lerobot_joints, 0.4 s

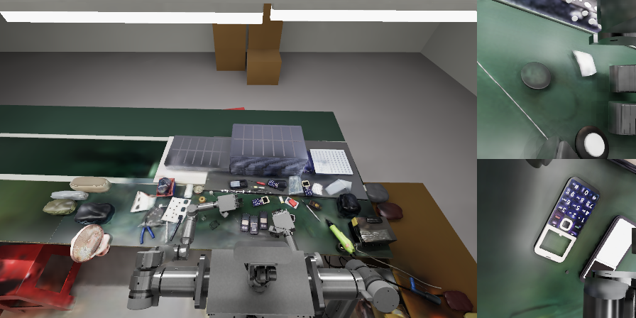R joints -141 117 -163 140 104 44 -13, 311 -169 85, -6 -10 -99, -94 35 2, 72, tips -59 -52 145, -81 -136 145, -55 -151 142, -5 -90 64. L joints -107 -88 -92 56 -89 -76 -47, 481 113 -14, 20 5 -98, 61 -79 8, 36, tips -57 87 124, -62 128 121, -39 154 127, -11 105 33. Camera -84 59 1220, 62 1 -78, 1 -100 -1
{"right_j1.pos": -141.5, "right_j2.pos": 117.2, "right_j3.pos": -163.5, "right_j4.pos": 140.2, "right_j5.pos": 103.9, "right_j6.pos": 43.5, "right_j7.pos": -12.6, "right_grip.pos": 58, "right_thumb_x.pos": -58.8, "right_thumb_y.pos": -51.8, "right_thumb_z.pos": 144.9, "right_index_x.pos": -80.6, "right_index_y.pos": -135.9, "right_index_z.pos": 144.7, "right_middle_x.pos": -54.6, "right_middle_y.pos": -151.3, "right_middle_z.pos": 141.5, "right_ring_x.pos": -5.5, "right_ring_y.pos": -89.9, "right_ring_z.pos": 64.0, "left_j1.pos": -106.6, "left_j2.pos": -88.1, "left_j3.pos": -91.8, "left_j4.pos": 56.1, "left_j5.pos": -88.8, "left_j6.pos": -76.5, "left_j7.pos": -47.1, "left_grip.pos": 28, "left_thumb_x.pos": -56.7, "left_thumb_y.pos": 86.7, "left_thumb_z.pos": 124.2, "left_index_x.pos": -61.6, "left_index_y.pos": 128.2, "left_index_z.pos": 121.3, "left_middle_x.pos": -39.1, "left_middle_y.pos": 153.9, "left_middle_z.pos": 127.1, "left_ring_x.pos": -10.9, "left_ring_y.pos": 104.8, "left_ring_z.pos": 32.6}

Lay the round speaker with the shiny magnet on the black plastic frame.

{"right_j1.pos": -141.5, "right_j2.pos": 117.2, "right_j3.pos": -163.5, "right_j4.pos": 140.2, "right_j5.pos": 103.9, "right_j6.pos": 43.5, "right_j7.pos": -12.6, "right_grip.pos": 60, "right_thumb_x.pos": -58.7, "right_thumb_y.pos": -52.4, "right_thumb_z.pos": 144.6, "right_index_x.pos": -80.4, "right_index_y.pos": -135.6, "right_index_z.pos": 144.6, "right_middle_x.pos": -54.4, "right_middle_y.pos": -151.0, "right_middle_z.pos": 141.4, "right_ring_x.pos": -5.5, "right_ring_y.pos": -89.8, "right_ring_z.pos": 63.8, "left_j1.pos": -107.0, "left_j2.pos": -88.3, "left_j3.pos": -92.2, "left_j4.pos": 53.8, "left_j5.pos": -89.0, "left_j6.pos": -76.6, "left_j7.pos": -44.9, "left_grip.pos": 20, "left_thumb_x.pos": -56.7, "left_thumb_y.pos": 90.8, "left_thumb_z.pos": 119.8, "left_index_x.pos": -59.8, "left_index_y.pos": 123.6, "left_index_z.pos": 118.8, "left_middle_x.pos": -35.3, "left_middle_y.pos": 144.5, "left_middle_z.pos": 124.3, "left_ring_x.pos": -11.0, "left_ring_y.pos": 104.8, "left_ring_z.pos": 32.3}
